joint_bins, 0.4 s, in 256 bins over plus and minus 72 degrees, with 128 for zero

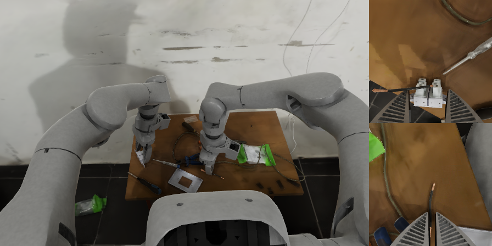R joints 41 -20 -116 -84 -96 64 -9, 475 -80 21, 0 0 -100, -92 40 0, 9. L joints -40 3 133 -47 -64 61 -44, 567 196 37, -3 23 -97, -87 -48 -8, 62. Camera -58 24 917, 67 -1 -75, -5 -100 -3

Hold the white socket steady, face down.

128 129 127 129 128 127 128 23 128 127 129 129 128 127 127 43
